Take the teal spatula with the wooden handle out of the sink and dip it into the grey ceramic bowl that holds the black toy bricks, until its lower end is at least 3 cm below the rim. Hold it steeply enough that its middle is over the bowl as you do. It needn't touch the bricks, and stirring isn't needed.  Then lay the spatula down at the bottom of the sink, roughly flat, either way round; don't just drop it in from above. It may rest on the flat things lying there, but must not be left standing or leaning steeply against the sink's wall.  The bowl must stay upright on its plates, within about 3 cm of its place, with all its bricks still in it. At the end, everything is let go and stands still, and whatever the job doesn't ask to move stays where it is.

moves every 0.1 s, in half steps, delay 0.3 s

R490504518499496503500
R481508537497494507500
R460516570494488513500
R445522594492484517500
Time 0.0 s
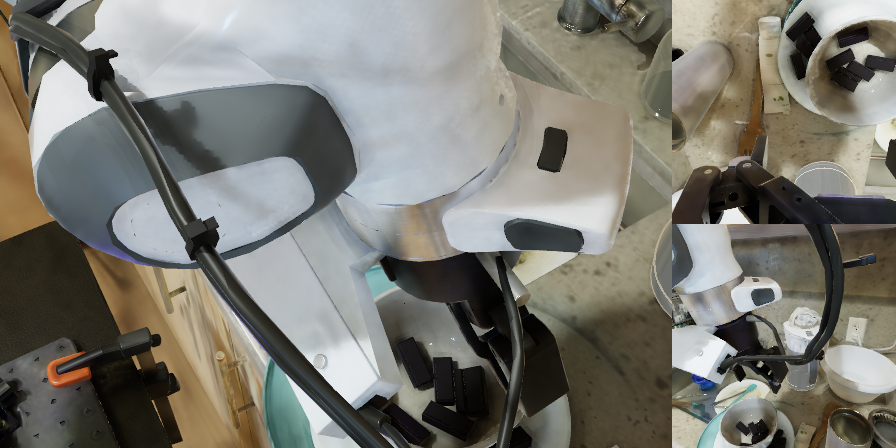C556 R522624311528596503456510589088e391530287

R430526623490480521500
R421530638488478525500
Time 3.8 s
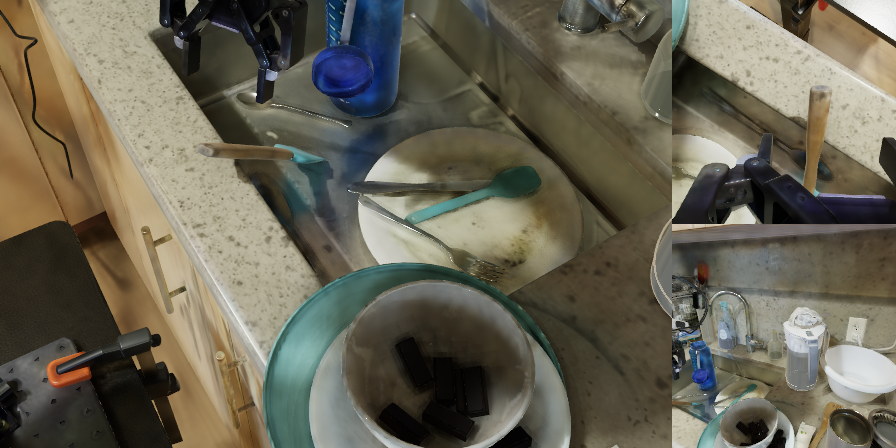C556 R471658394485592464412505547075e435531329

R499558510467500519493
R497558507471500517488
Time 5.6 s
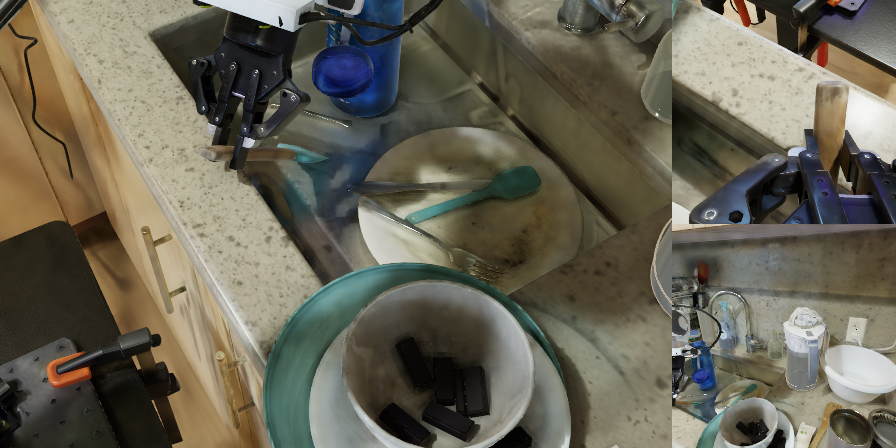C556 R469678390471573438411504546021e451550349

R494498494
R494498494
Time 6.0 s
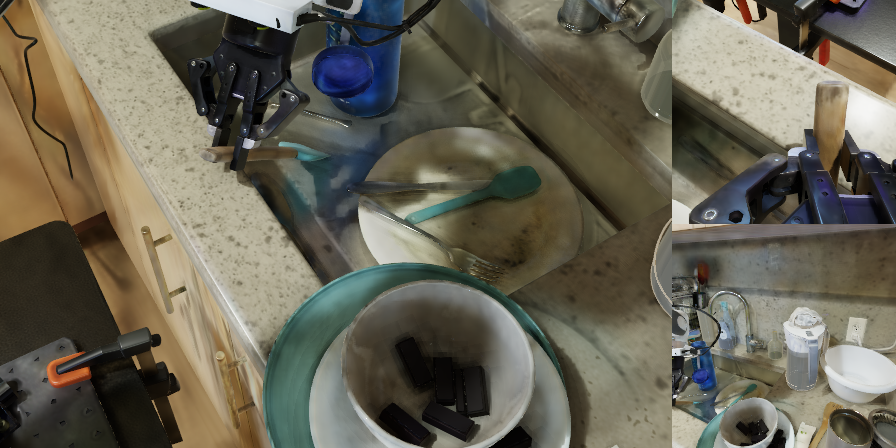C556 R469678390472574439411504546021e451549348

R495498496
R495498496
R495498496
R495498496
R495498496
R495498496
R495498496
R495498496
R495498496
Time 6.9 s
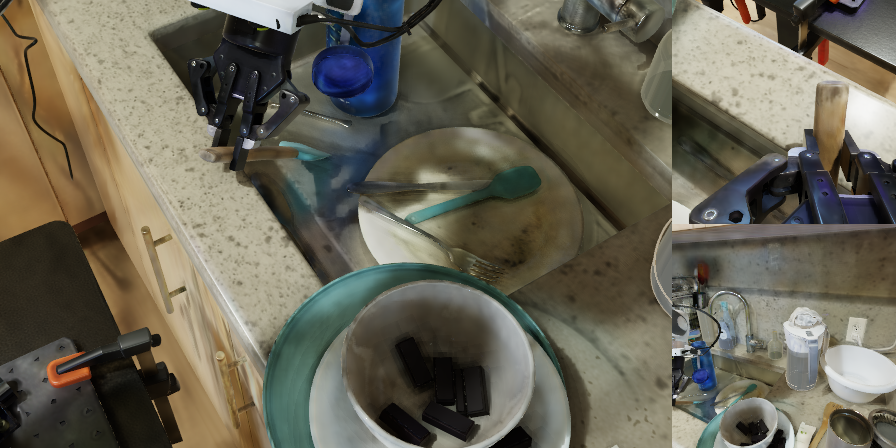C556 R469678390472574439411504546021e450549348

R495498496
R488484486
R482470473
R474448457
R468430444
R469414439
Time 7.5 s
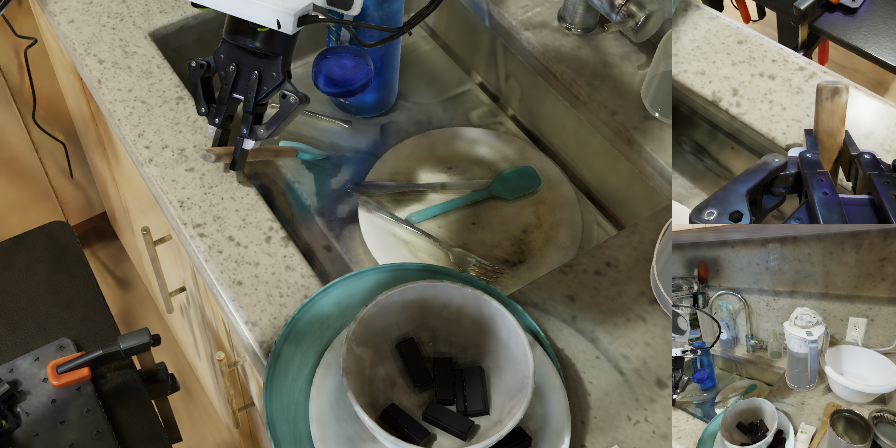C556 R469678390472574439411504546021e450549348

R476406439503498498490
R499388441503490498490
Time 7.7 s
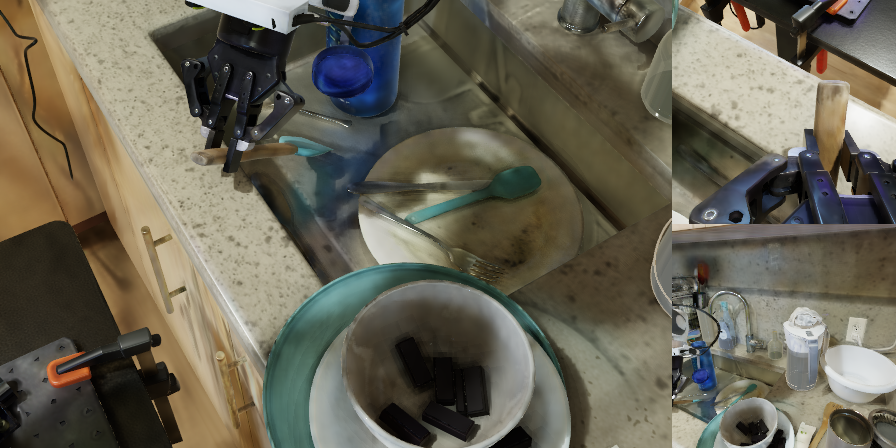C556 R466674386470572438411503546021e448546346

R522374442502484496490
R550356445501476497490
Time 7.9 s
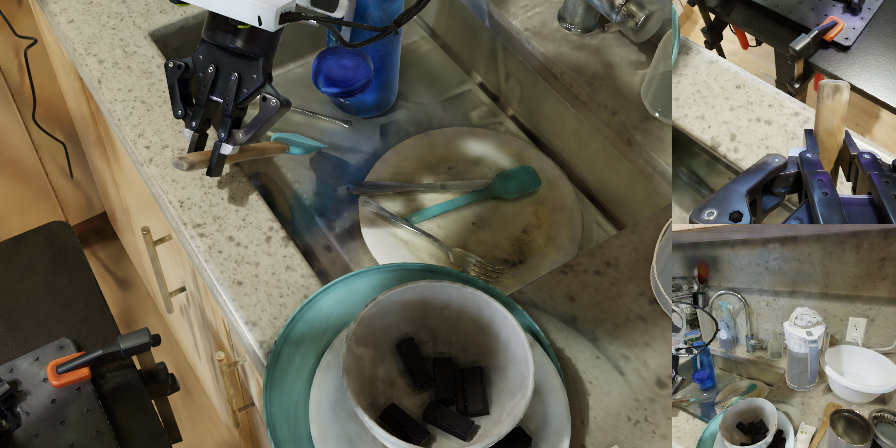C556 R463668380469570436411503546021e445541341

R575346446499470496490
R592340444497466495490
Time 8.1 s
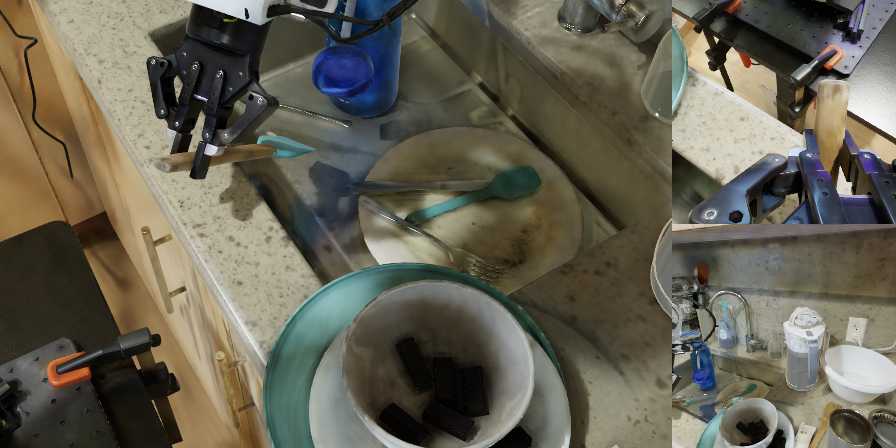C556 R462660374469569434410502544021e441537336

R601338445496464493490
R607342444494462494490
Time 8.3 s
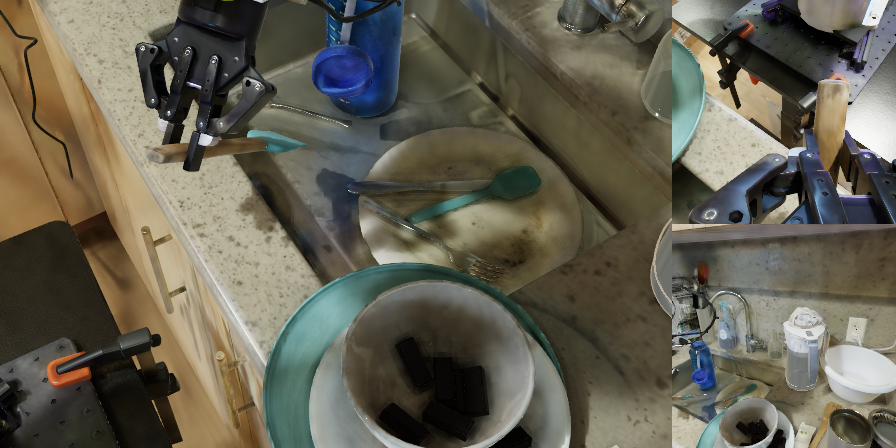C556 R463652370471567432408501540021e438534333

R611344443494460494490
R617350437493460493490
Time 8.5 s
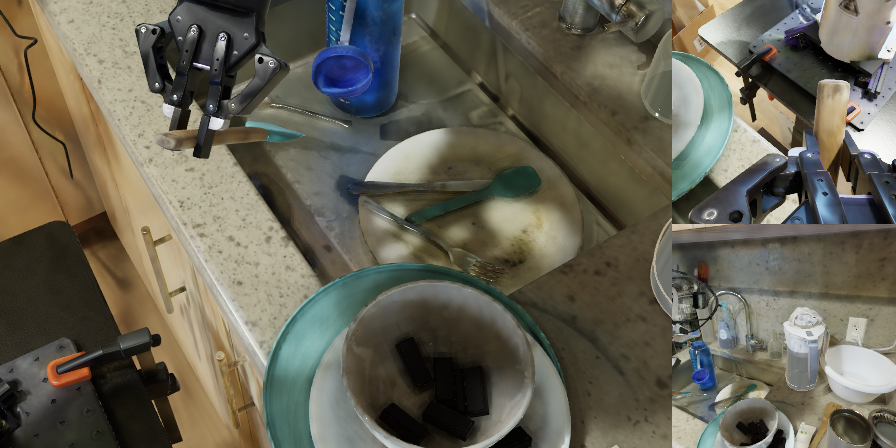C556 R468641364475565428405500533021e435531328

R622356431493458493490
R628366422492458491490
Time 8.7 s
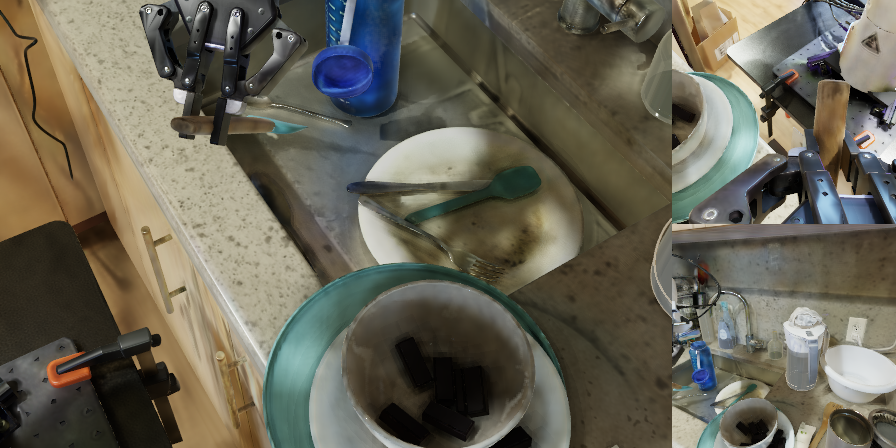C556 R473630358481563424403500524021e431529323

R630376414492456491490
R634392402492456491490
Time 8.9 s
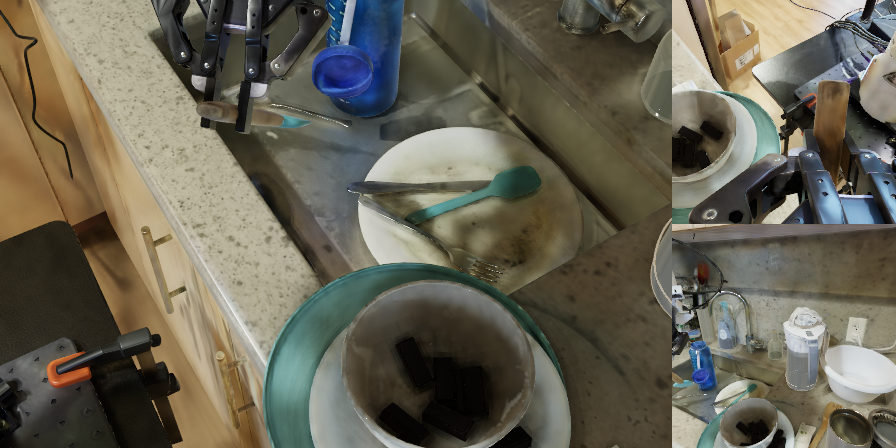C556 R479620352488560421401500514021e428527319

R635404392491456489490
R637422385491454489490
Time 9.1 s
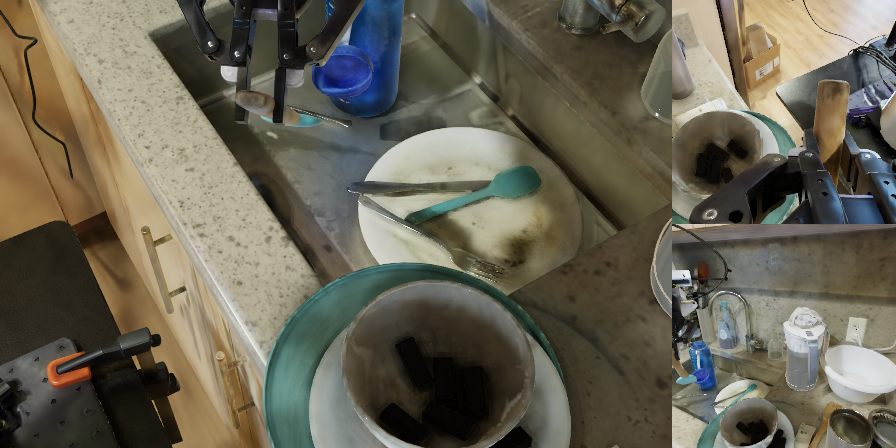C556 R487611345496557418400499505021e425526315

R641436383492452488490
R639452384494452487490
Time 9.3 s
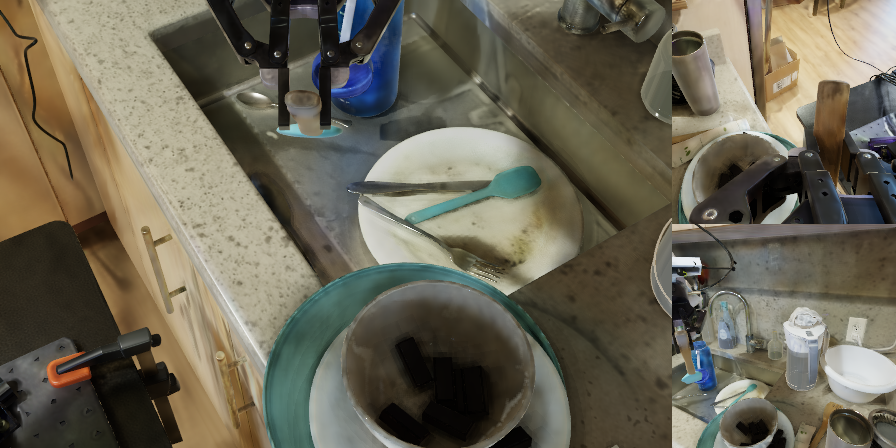C556 R497602334505553415400499493021e421525310

R637462385494452487490
R622468402496458486490
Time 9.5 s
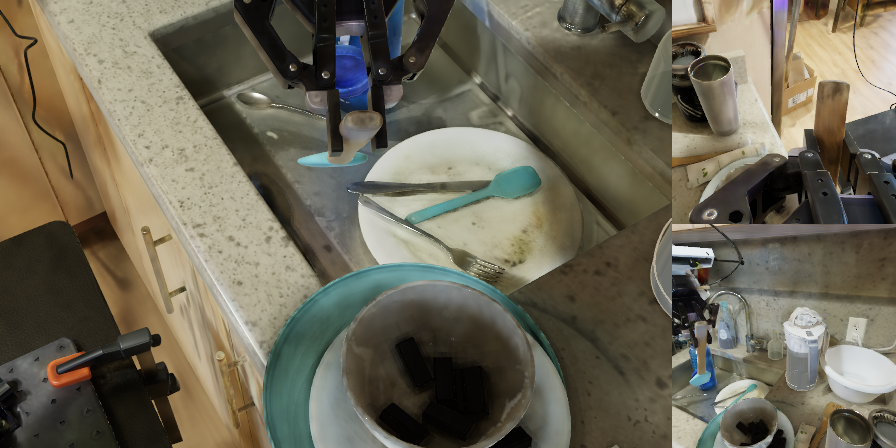C556 R504599327511550414401498487021e418525307

R609470418496460486490
R590468448498468487490
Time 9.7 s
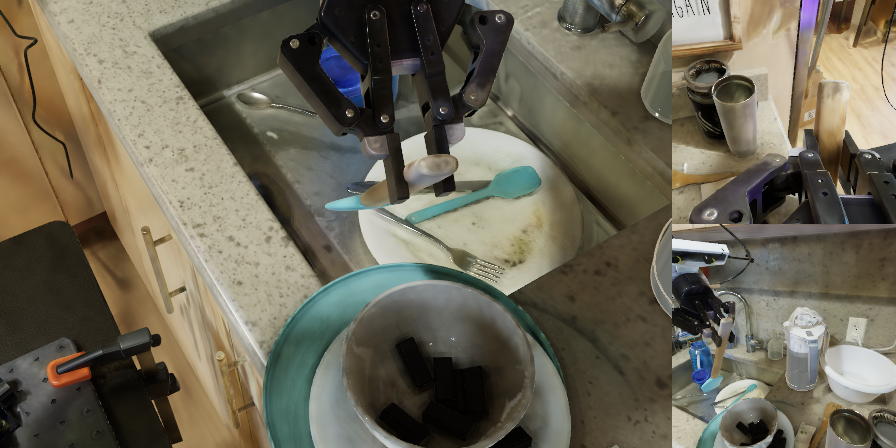C556 R512597316519548414403498477021e415524302

R576466469499472488490
R559466495501478487490
